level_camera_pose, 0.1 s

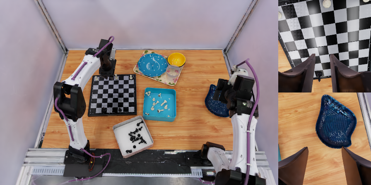R 387 737 416, 20 65 73, 97 0 -26, 60. L -179 820 587, 6 93 37, 99 -1 -14, 26. Camera 958, -1 86 51, 100 2 0
R597684354520565573597500474060 L455705397506593537599499486026

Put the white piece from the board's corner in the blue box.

L437711406500593536600500501026
